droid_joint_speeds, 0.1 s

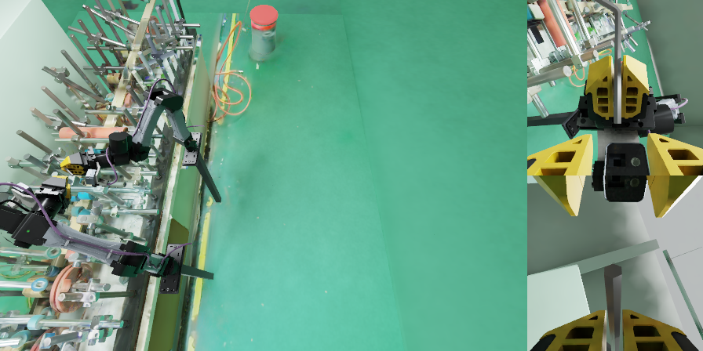R joints 61 83 54 61 25 -99, 272 25 1300, 75 47 46, -34 -32 88, 6. L joints -16 84 111 -71 62 -29, 241 89 1314, 8 -94 -33, -33 -34 88, 31. Camera -406 389 2034, 1 -42 -91, -100 -2 0

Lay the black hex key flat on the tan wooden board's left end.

[0.00, 0.00, 0.00, 0.00, 0.00, 0.00, 1.00, 0.00, 0.01, 0.01, 0.03, 0.05, -0.02, 0.66]
